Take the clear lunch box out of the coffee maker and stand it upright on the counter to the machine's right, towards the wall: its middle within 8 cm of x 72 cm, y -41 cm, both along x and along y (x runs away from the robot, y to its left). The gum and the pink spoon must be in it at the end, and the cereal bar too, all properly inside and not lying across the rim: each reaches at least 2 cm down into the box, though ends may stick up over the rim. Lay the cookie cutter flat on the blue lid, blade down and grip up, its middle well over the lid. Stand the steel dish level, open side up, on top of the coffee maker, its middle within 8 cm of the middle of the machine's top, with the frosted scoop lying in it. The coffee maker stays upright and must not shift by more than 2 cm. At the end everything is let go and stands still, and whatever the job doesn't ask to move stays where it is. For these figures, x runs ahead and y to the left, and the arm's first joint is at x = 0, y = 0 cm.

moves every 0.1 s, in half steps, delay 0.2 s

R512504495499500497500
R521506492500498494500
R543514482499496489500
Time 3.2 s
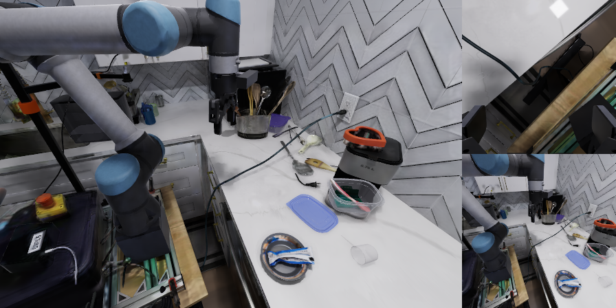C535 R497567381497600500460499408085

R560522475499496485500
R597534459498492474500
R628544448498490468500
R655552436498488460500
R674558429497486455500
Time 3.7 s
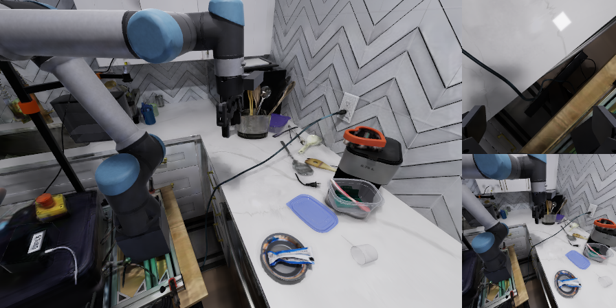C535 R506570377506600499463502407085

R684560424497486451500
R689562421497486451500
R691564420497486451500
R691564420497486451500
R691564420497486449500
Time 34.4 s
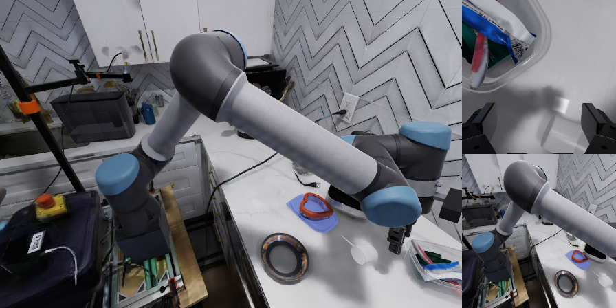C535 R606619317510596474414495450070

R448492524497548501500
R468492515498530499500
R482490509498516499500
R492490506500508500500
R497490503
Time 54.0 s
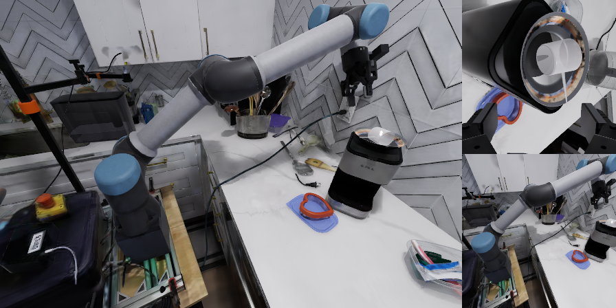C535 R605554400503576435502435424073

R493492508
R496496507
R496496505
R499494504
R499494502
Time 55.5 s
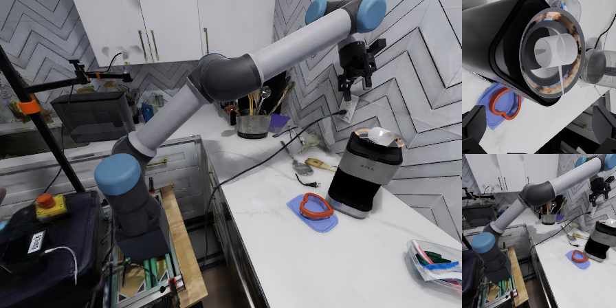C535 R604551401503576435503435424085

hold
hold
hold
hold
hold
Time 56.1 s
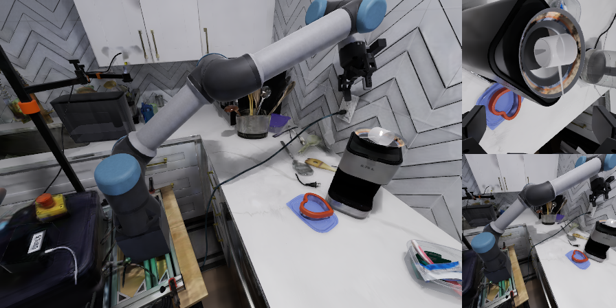C535 R604551401503576435503435424085

done
